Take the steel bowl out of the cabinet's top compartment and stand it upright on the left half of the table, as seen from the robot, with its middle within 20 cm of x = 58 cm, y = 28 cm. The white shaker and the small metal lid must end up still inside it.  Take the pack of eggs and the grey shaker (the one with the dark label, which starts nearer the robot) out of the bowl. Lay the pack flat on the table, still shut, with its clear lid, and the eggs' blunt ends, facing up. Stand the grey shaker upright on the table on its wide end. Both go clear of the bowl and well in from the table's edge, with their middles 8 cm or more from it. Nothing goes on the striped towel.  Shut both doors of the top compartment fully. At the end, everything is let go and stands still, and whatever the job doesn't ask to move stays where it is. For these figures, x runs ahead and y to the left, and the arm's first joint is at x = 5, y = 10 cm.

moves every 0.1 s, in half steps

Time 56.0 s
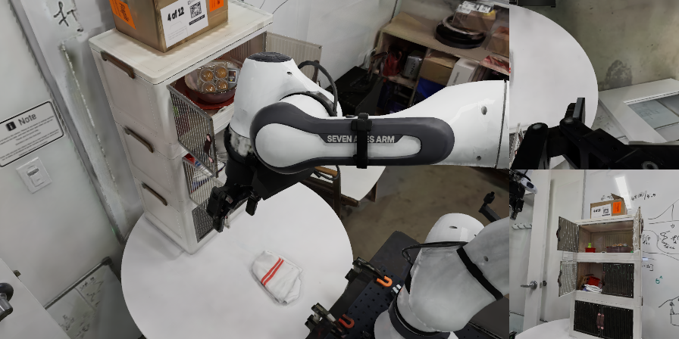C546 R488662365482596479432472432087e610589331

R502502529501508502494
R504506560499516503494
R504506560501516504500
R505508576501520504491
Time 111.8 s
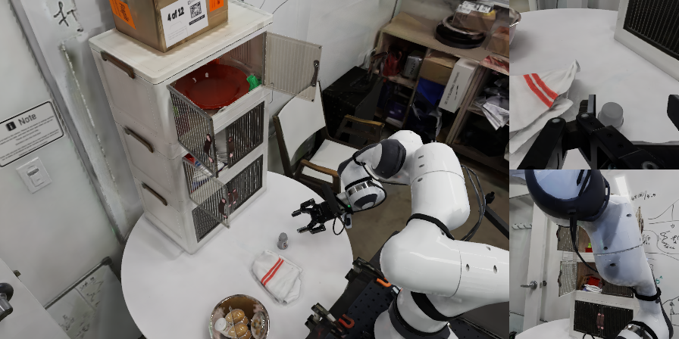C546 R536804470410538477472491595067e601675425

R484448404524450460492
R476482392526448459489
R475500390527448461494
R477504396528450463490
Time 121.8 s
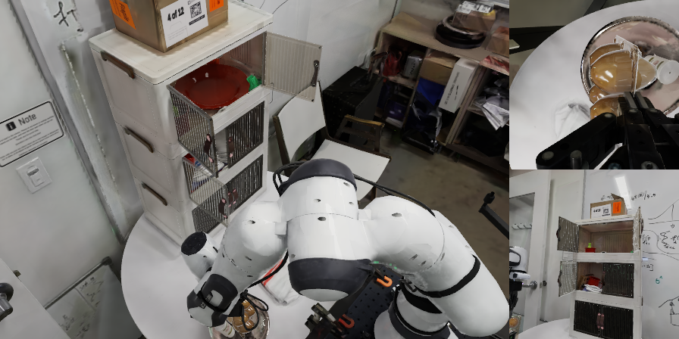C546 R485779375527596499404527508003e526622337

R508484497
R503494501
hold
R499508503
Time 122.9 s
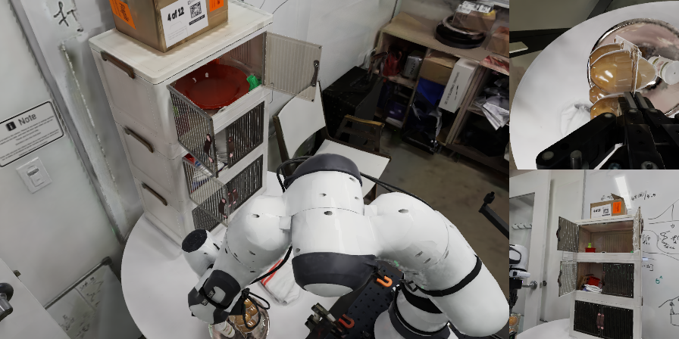C546 R487777375528596498405528509003e527620337

R494506502
R492504501
R492502501
R494502500
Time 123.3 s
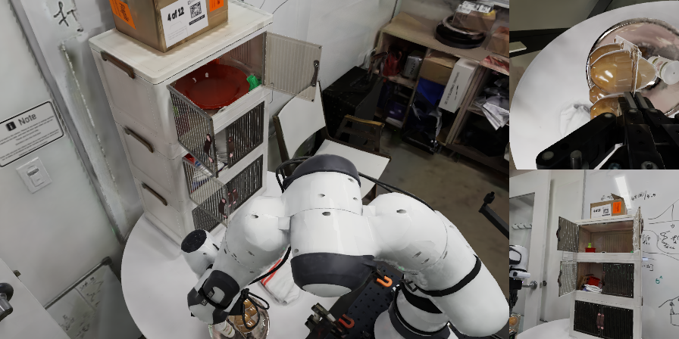C546 R486777375528596498405528509003e527620337

hold
hold
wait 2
R523502511498510501497
R546504522494520500497
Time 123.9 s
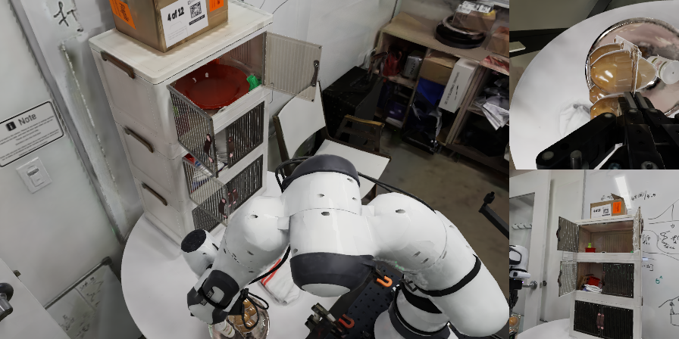C546 R486778375528596497405529510003e527621338

R572506532489532499497
R589506537485540499497
R580502530485536501497
R581498525484536501497
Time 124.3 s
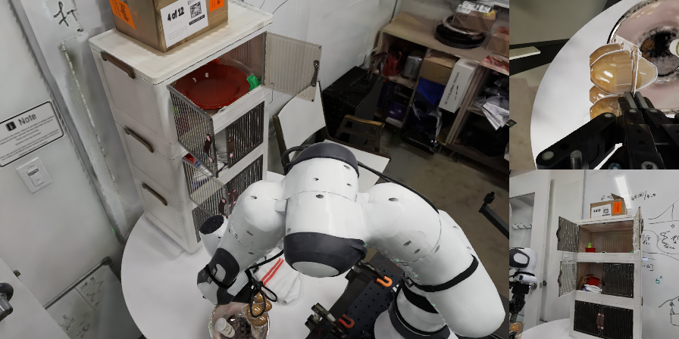C546 R498781383529595488409532526003e526621346

R579494521484536503497
R572490513484532503497
R575488516482534504497
R576488518480538505497
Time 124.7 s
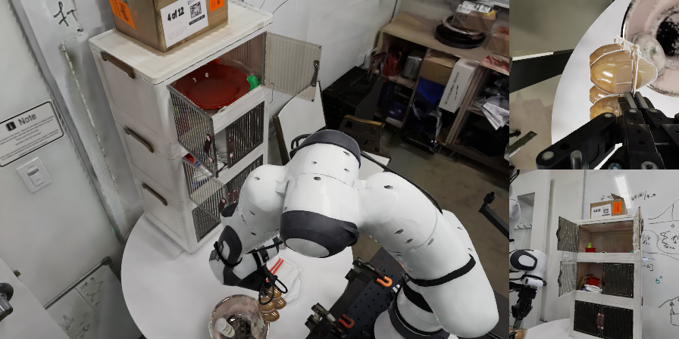C546 R509783389527594478415534541003e527621354

R563486510482532504497
R565486516480536505497
R565488518479542505497
R567492523475548507497
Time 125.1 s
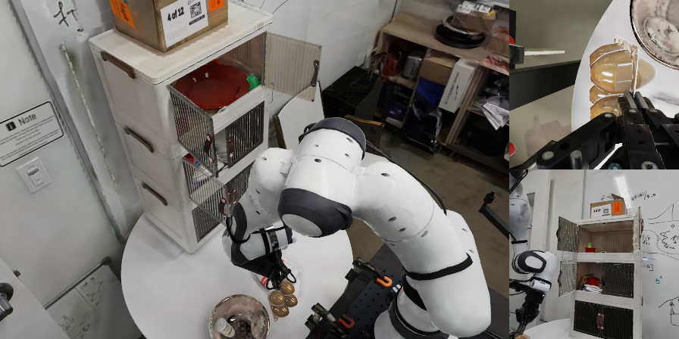C546 R519784394522592466425538554003e529621364

R566496532474550509497
R560500539474550509497
R550506542474550509497
R536512543475550508497
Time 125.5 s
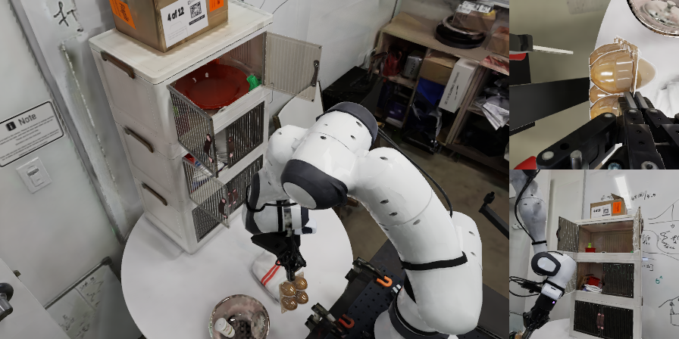C546 R529784401509587451441544568003e534622378

R526516546476550510497
R521520550476550510497
R520520552476550510497
R519520555476550510497
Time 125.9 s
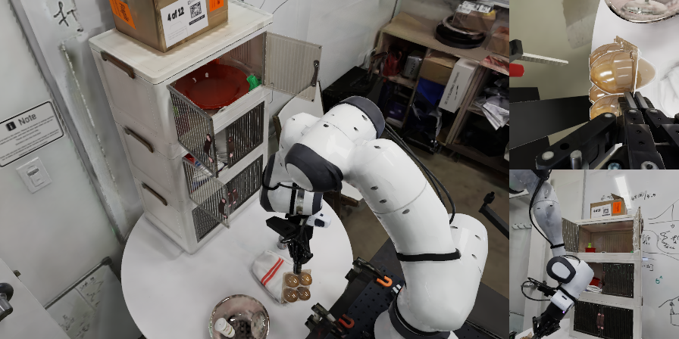C546 R534786408492581441458551575003e539627390

R520520559475550508497
R520520559475552508497
R519520561475552507497
R519520561475554507497
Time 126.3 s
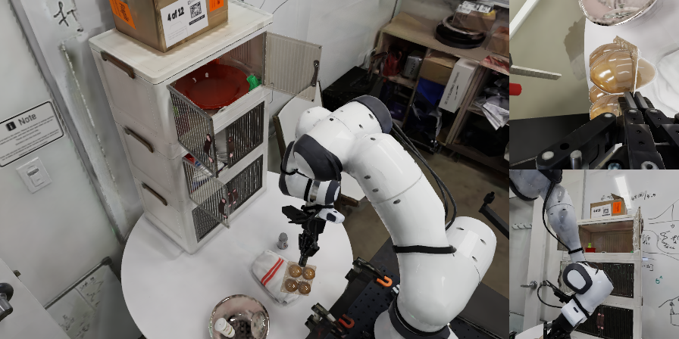C546 R539789417474573437475558577003e546634402

R519520561475554507497
R519522561475554507497
R519522561475554507497
R517522562475552507497
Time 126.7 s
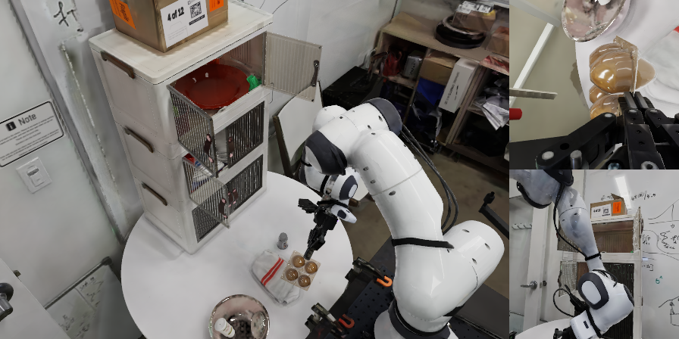C546 R544792425455564438493567574003e554642412

R517522562475552507497
R515522562473552507497
R516524564474554509497
R516524564474554509497
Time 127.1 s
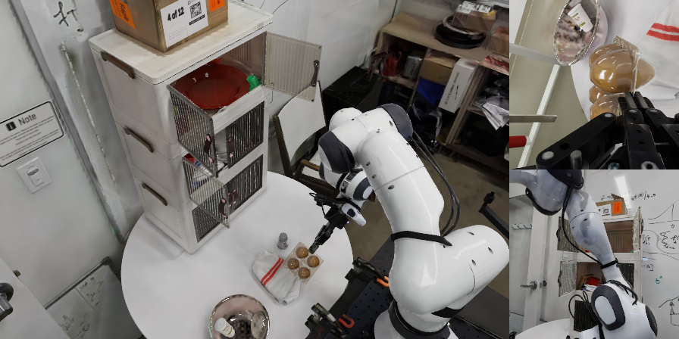C546 R548795433438556444509576565003e564651419

R518526564474554509497
R518526564474552511497
R518526564474552511497
R518526564472552512497
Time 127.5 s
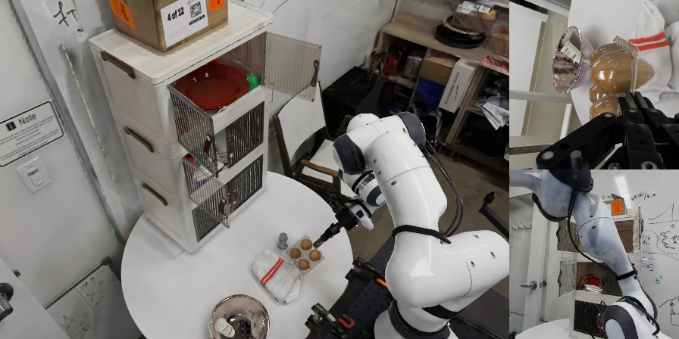C546 R552798440425548454520582553003e574658423

R518526566472552512497
R520526565472552512497
R520528565473552514497
R522526564473552514497
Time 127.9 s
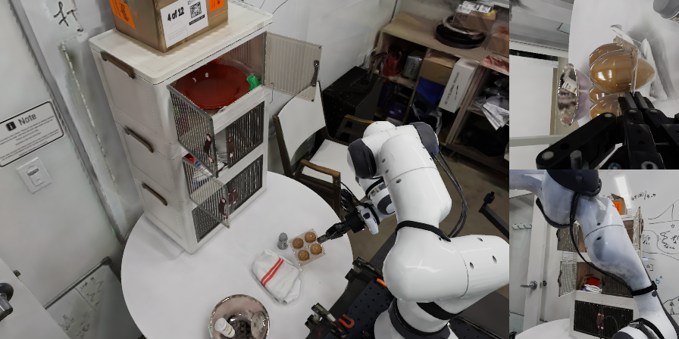C546 R557803449412538472529590533003e586667426

R523528566475550513497
R525526566475550513497
R525526566475550513497
R525528566473552514497
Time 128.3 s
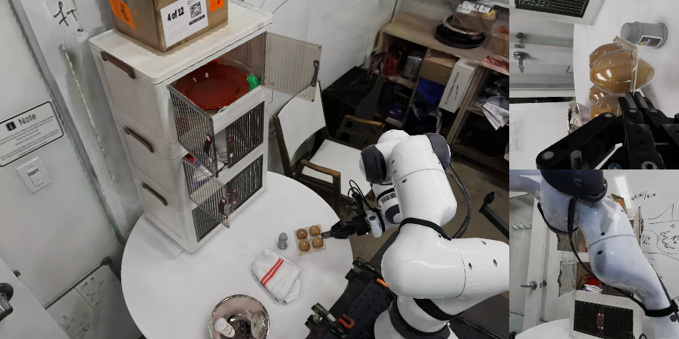C546 R562807458406532491530594514003e595674426

R526532565473552514497
R519548549480538511497
R511558532488524508497
R501562521493512504497
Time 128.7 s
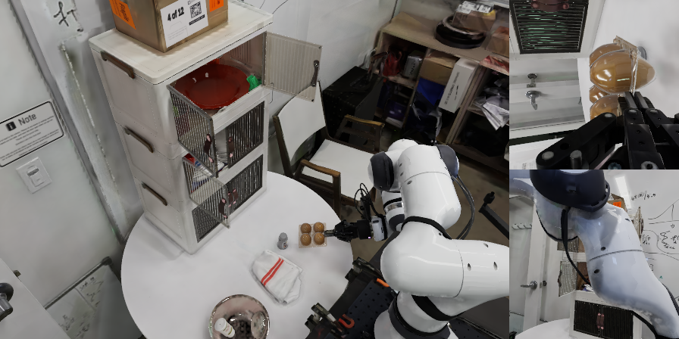C546 R566813463404527505527596500003e602682424

R495556516497508503497
R494550515e516554486
R496542514e516544486
R501538515
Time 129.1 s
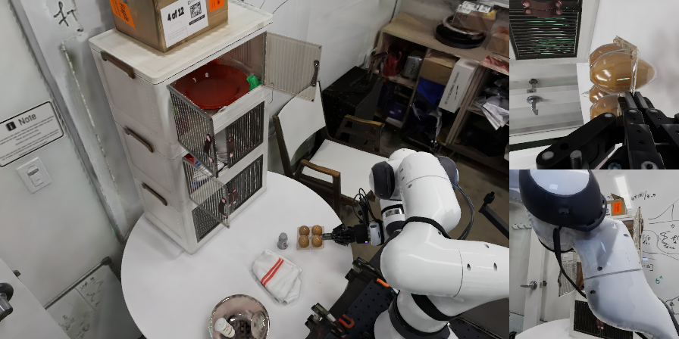C546 R564818464403525508525597498003e604689423

R505534509
R504534505
R501534504
R501534502
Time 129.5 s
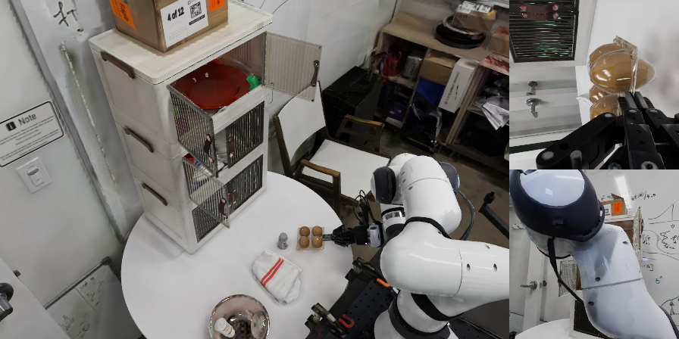C546 R565821465403524509524597499003e605692421

R501530502
R500524500e510516492
R501518502e511510494
R503514501
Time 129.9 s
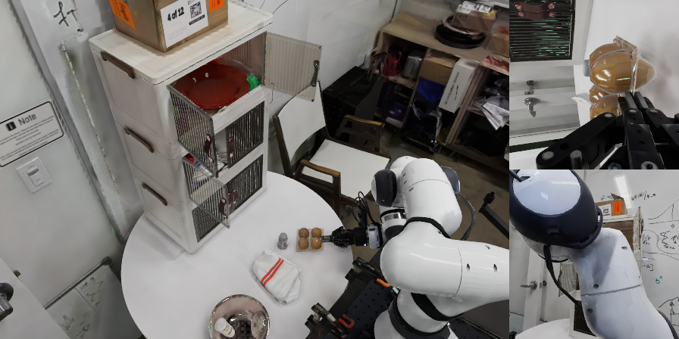C546 R564823465403525508525597499003e606694421

R503512503
R502512499497498497539
R499510498497498497539
R497508499499498496536
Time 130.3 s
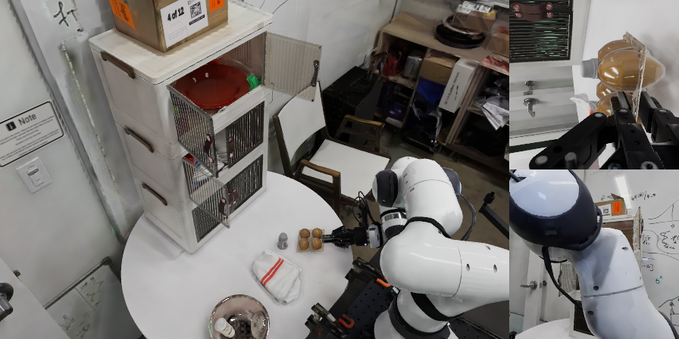C546 R565824465404525508525597498020e606695420

R499506498499500498526
R499504498499500498516
R499502498500500500507
hold
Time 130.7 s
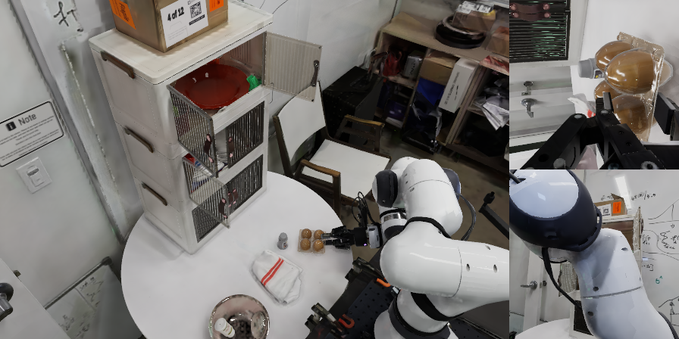C546 R565825465404526508526597498042e606695420

hold
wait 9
R527492497
R553484494
R561452498
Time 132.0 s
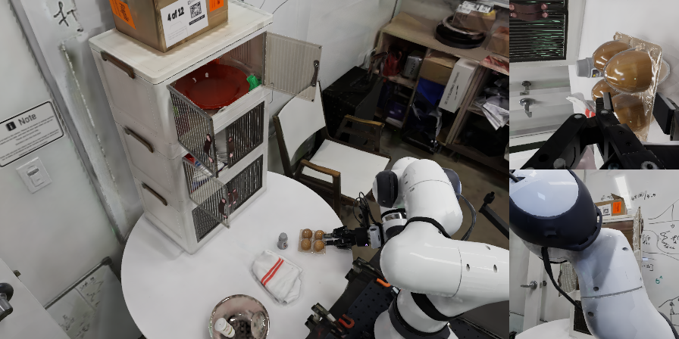C546 R568825465404527508527596498042e607694420

R558418501
R532370506
R509336508
R489314512504496501500e493312530
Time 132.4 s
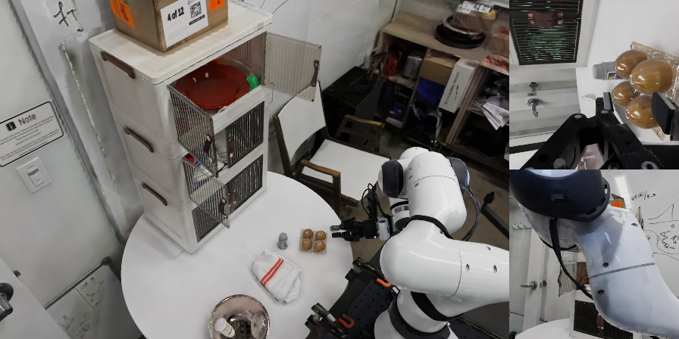C546 R573816468404526509526597498042e609687422

R487350500504494499500e493344522
R481348500506494500500
R477350508515490499491
R475342519523488500491
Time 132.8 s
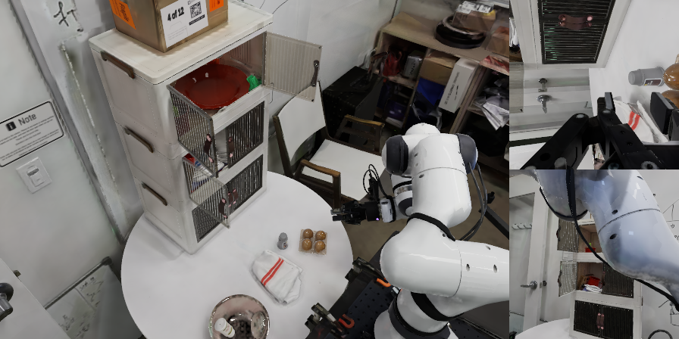C546 R571793474404526506526596504036e608667425

R474334534534482499487
R474328543540478501493
R476330546544476500487
R476334546547474501493
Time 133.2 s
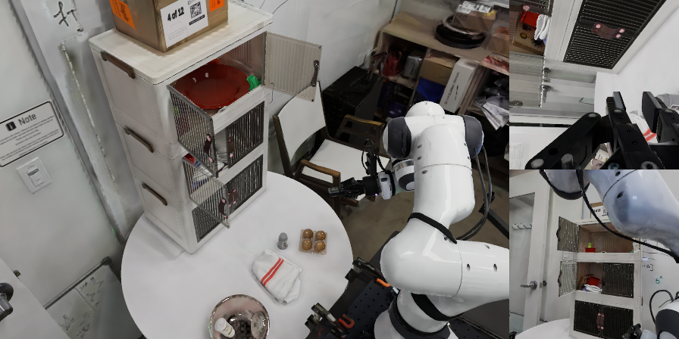C546 R568772485404526501526594524021e605653424

R480336545549476500489
R481340544549476502494
R484340546549476502489
R486342547549476500494
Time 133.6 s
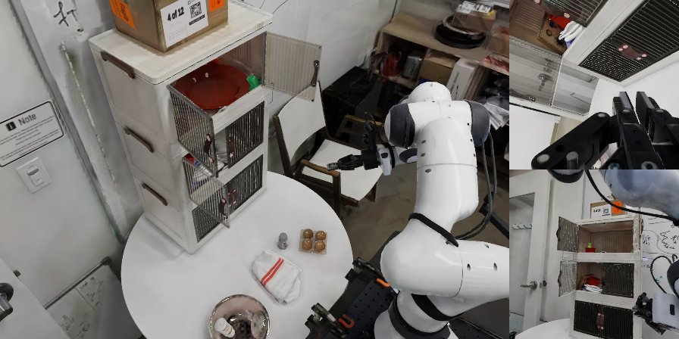C546 R564749495404527496522585548009e603641421

R490342546549476500492
R492342545551476500500
R495340542551478500495
R497342541552478499500
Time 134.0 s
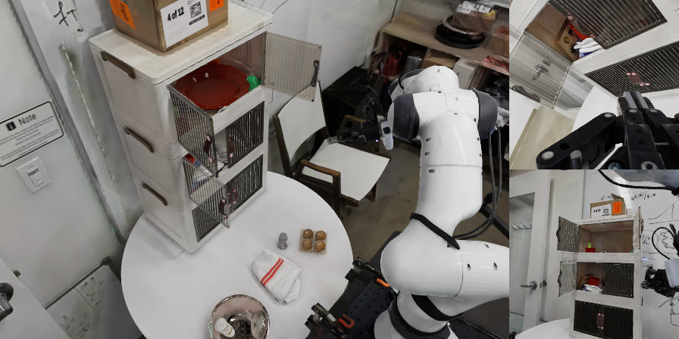C546 R563727506405530494518570569002e602632418

R500340538552480499500
R502340535552480499500
R505342532552480499500
R507342532552482499500
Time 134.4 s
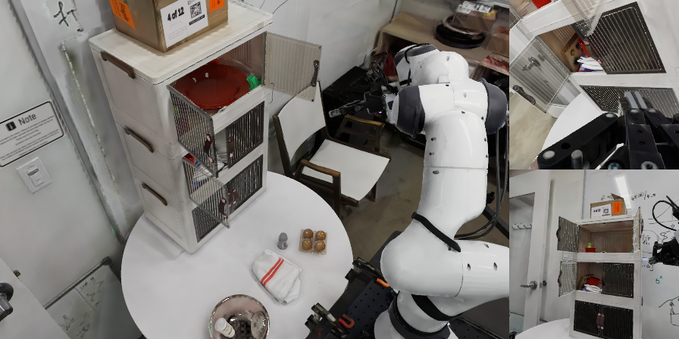C546 R563704514406533495513549586001e601625414

R508342531552482499499
R510344530552482499499
R510344530552482499499
R508344531552482499499
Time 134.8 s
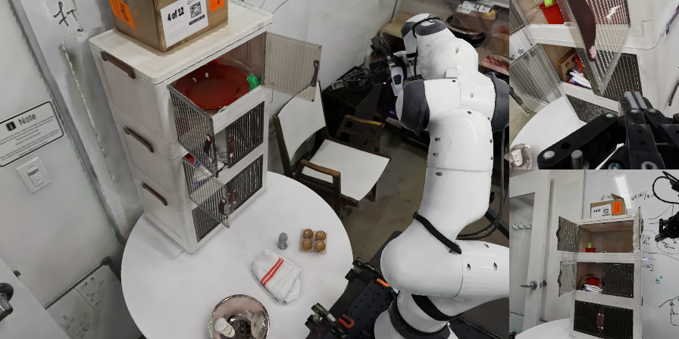C546 R563680522407535498508525596001e601620411

R487350530551482500499
R465356527548480498499
R434372518542482500499
R412386509537482498499
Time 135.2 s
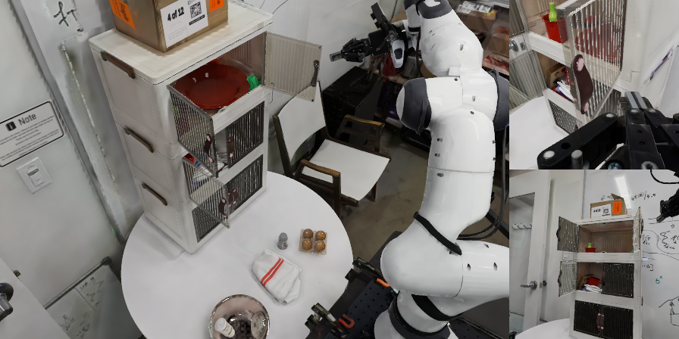C546 R557659527407537500501503600001e600618409

R413422479528486497499
R423450454522492497499
R453476455514498497499
R465492434509502497499
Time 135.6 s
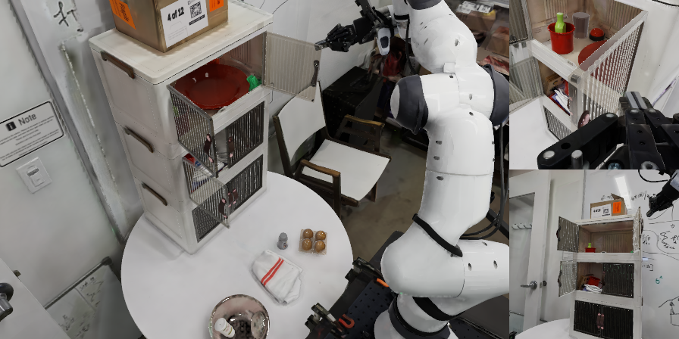C546 R545650525408538498495493600001e595614406

R468500418507506496499
R476504424505506496499
R465502415506508494499
R456502407506508494499
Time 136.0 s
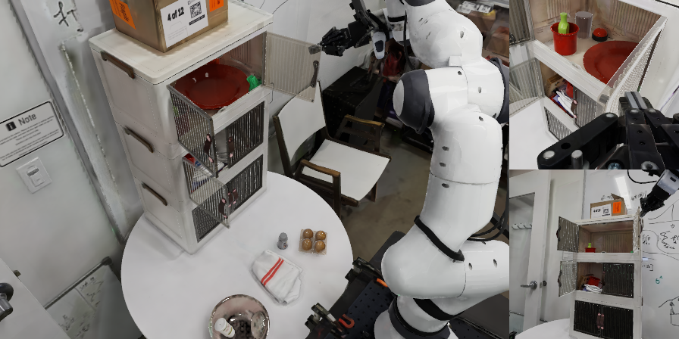C546 R540650518408540501498492600001e593606398

R454504410506508494499
R444506405508510491499
R439506407509512489499
R439508409509512489499
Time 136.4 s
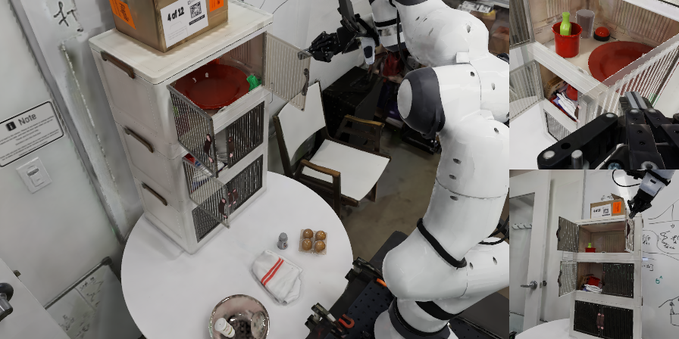C546 R530650510410544506502490599001e590598387

R432508413508512487499
R429508421508512487499
R432510430506512487499
R429510440504514488499
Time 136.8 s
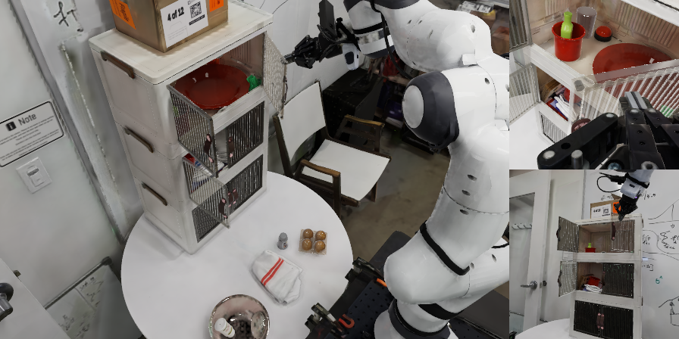C546 R517650503413548513506485599001e587593377

R426510451504514486499
R429510459502514487499
R426508470502514487499
R424510482502516487499
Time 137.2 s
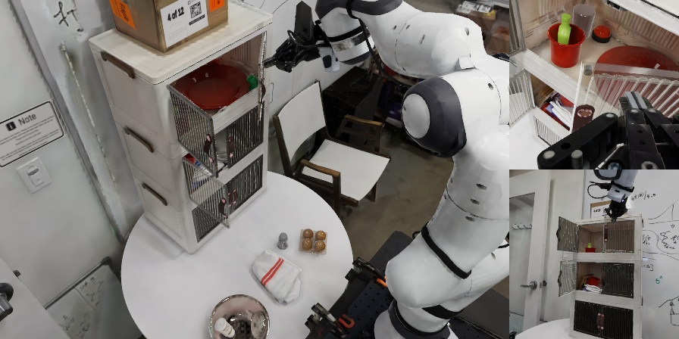C546 R504651500417553520511481598001e584591373

R429510490502516487499
R430510499502514487499
R437510507502514489499
R448510516501512491499
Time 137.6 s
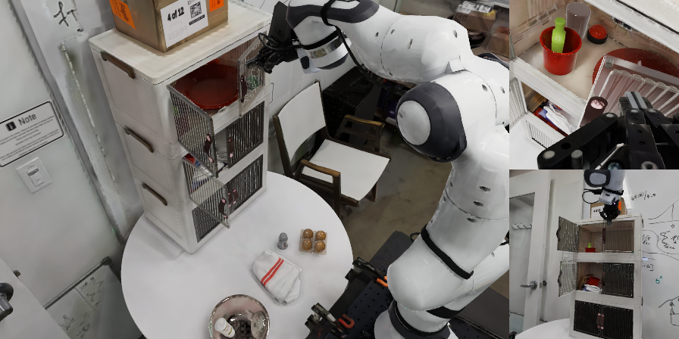C546 R493651499421557525516479596001e581591372

R459510522502510493499
R465510527500508494499
R478508522499506496499
R480508522499506496499
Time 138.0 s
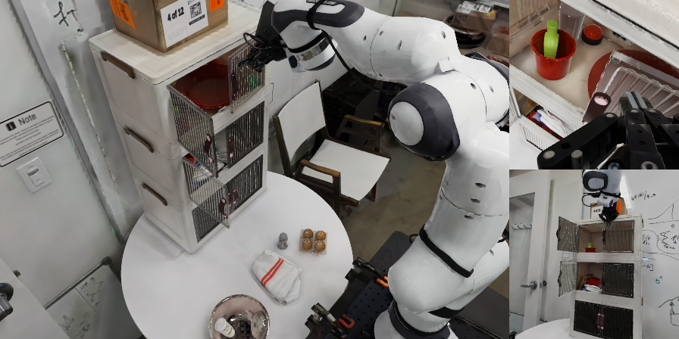C546 R487651501424559528518477596001e579593374

R482506521
R481506519
R484506516
R486508515501504497499
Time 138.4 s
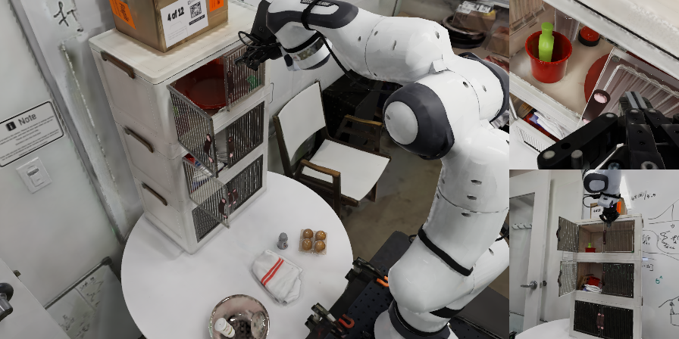C546 R485651503425559529519477595001e577594376

R486508515
R484506516
R482506515499504496499
R486506513
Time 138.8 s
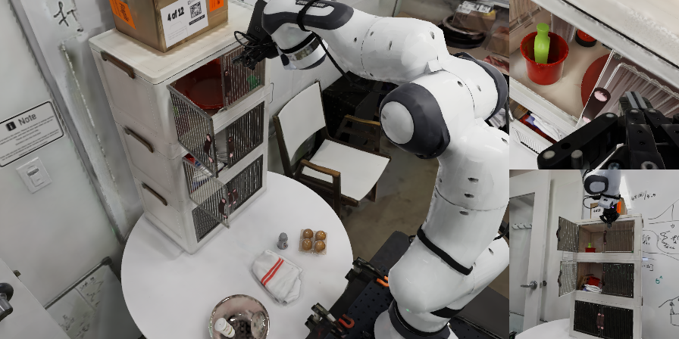C546 R483651505426560530519476595001e576595377

R491506510
R492506509
R492506509
R492506509
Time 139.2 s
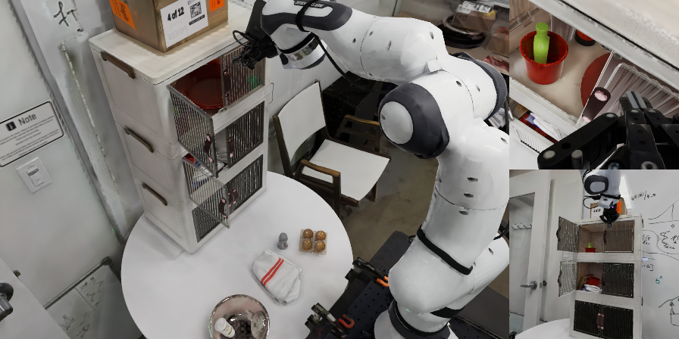C546 R483651505426560530519476595001e576595378

R492506509
R492506509
R492506509
R492506509
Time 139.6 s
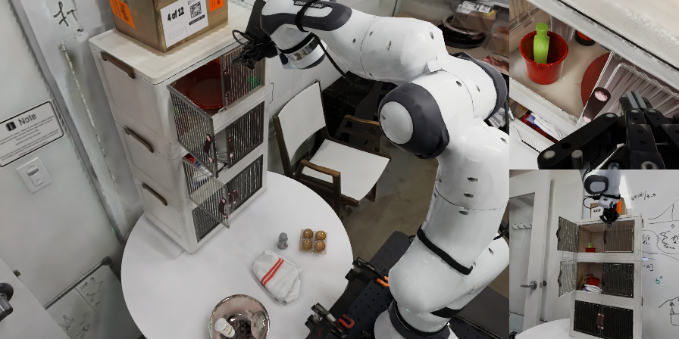C546 R483651505426561530520476595001e576595377

R492506509
R492506509
R492506509
R492506509
R515502488
R538498468
R543498464
R551486438503500497499
R555476414506498492499
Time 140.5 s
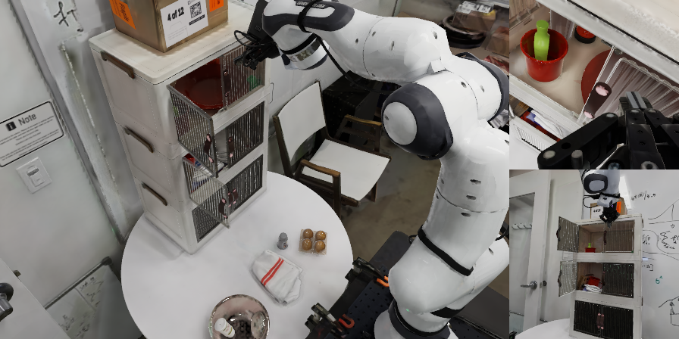C546 R485651503427561531521476595001e577593375

R559468393507494489499
R536462384511492482499
R510460382512490475499
R488462386514490472499
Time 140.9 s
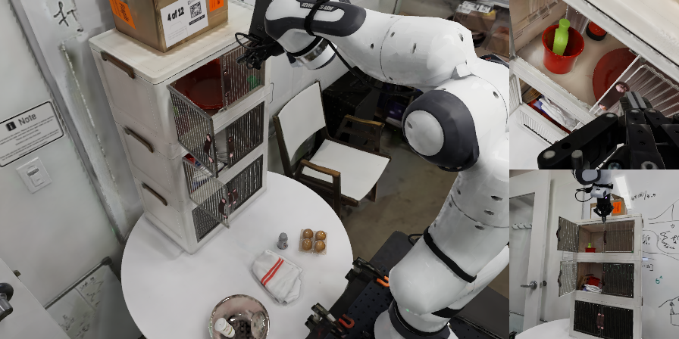C546 R487644494430564532515470594001e581590366

R487474407509492478499
R487480413509492478499
R489482419511492475499
R483478415514492472499
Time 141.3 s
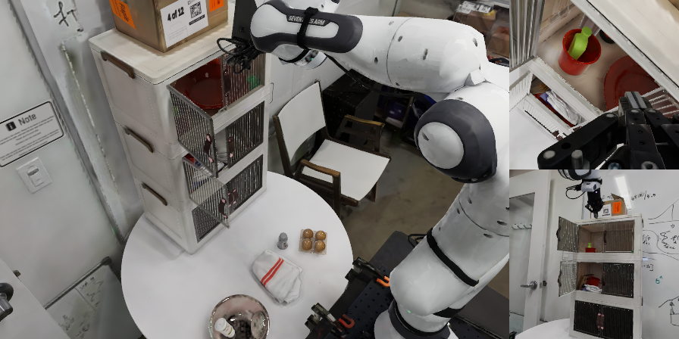C546 R480638481438571533505461592001e582588359

R489482425509494478499
R489484419511494477499
R492486416512494475499
R490488408514492472499
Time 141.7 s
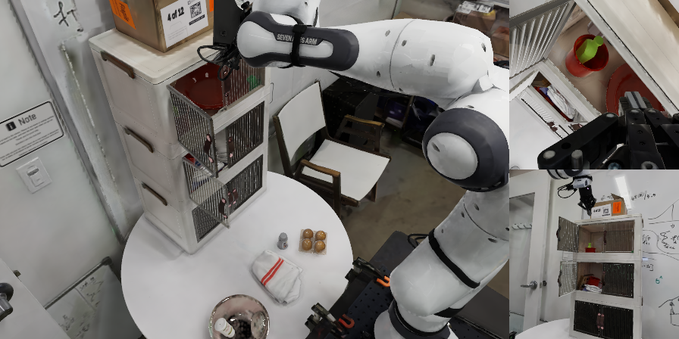C546 R473632473444574537497453588001e583587355

R498494420509494476499
R501500415509494476499
R504504412511494471499
R500504403514494468499
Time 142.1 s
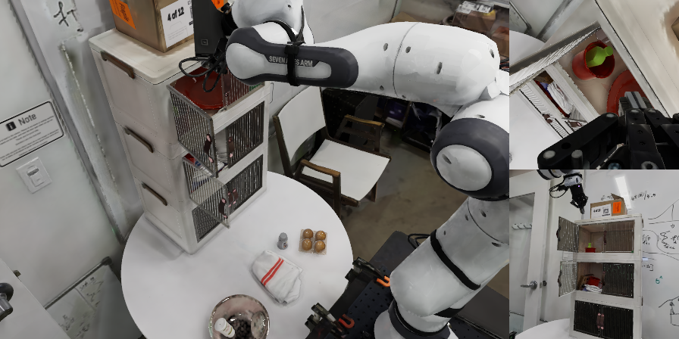C546 R467629462450576542489447584001e583587351

R508508417510496473499
R509510416510498473499
R514512417514498472499
R511514408517498469499
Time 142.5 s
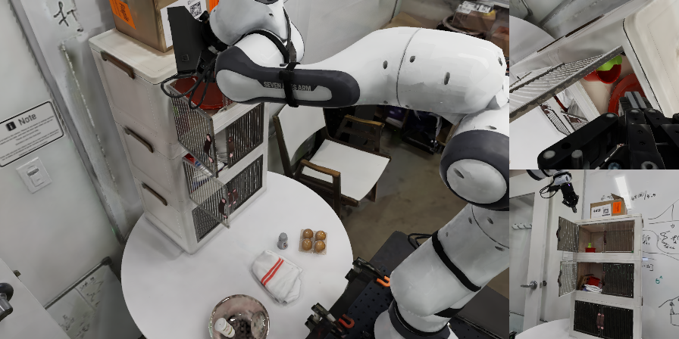C546 R461627451456577546480441579001e583586347

R516516423514498472499
R518518422514500472499
R518520424515500470499
R514522417519500468499
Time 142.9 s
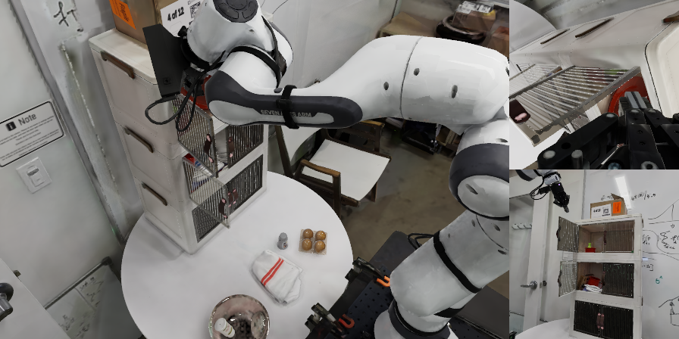C546 R457626440461577551473438574001e583586344

R519520432516502471499
R522540442514502474499
R526558451514502474499
R524578452514502474499
